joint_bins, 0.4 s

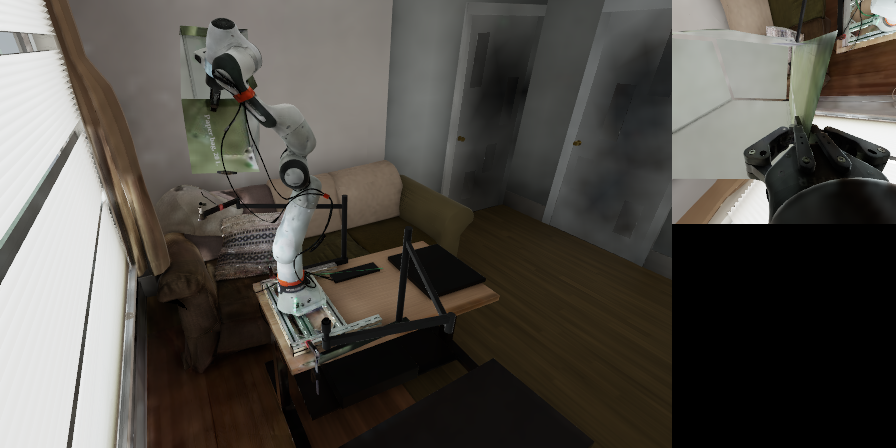R joints -23 -23 6 -55 -36 59 -33, 208 194 1140, 60 13 -79, -80 22 -56, 6. Camera -1260 355 1362, 81 -37 -46, -42 -91 0

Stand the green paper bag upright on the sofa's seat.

122 140 106 142 132 124 126 0
